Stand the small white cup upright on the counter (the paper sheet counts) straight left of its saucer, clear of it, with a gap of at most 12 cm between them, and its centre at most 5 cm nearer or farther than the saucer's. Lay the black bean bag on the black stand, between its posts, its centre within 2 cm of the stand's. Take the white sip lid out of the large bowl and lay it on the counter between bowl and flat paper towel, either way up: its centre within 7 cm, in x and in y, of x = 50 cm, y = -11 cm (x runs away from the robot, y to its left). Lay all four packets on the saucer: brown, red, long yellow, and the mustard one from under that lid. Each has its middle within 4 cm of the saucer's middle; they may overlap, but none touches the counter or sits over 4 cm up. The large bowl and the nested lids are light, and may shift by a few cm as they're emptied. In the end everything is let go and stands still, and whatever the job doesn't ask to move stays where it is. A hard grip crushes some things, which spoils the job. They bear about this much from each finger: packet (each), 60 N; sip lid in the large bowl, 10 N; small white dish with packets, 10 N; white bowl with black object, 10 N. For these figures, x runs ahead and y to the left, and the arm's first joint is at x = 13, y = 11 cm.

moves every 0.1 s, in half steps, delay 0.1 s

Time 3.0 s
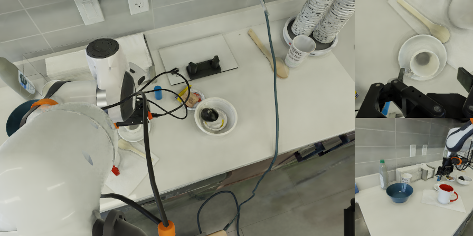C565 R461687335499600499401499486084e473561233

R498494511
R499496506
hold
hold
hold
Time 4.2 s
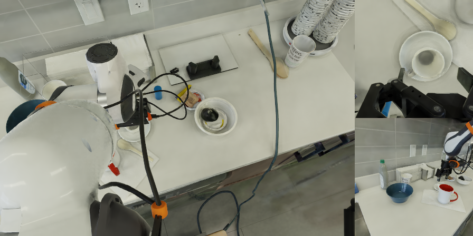C565 R461696337502600500401502486084e471564238

R501558494
R499540494
R499522494499498506500
R499510494499498506500
R499502494501498506500
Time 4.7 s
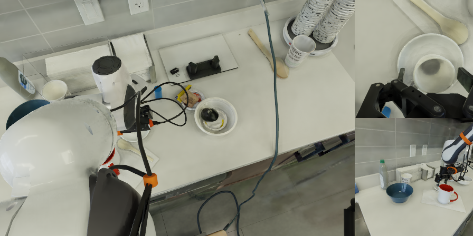C565 R462704337503600500401503488084e469566243

R499500496501498506500
R499500496501498506500
R499500494501498506500
R501500494
R501500494
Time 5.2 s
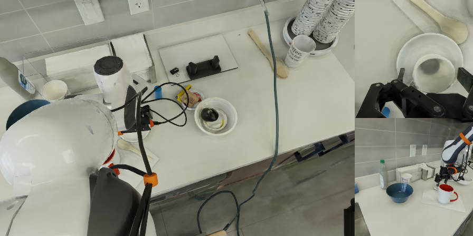C565 R462704337501600500401501487084e469566244

R499500494
R499498494
R497496496
R499494496
R500494498
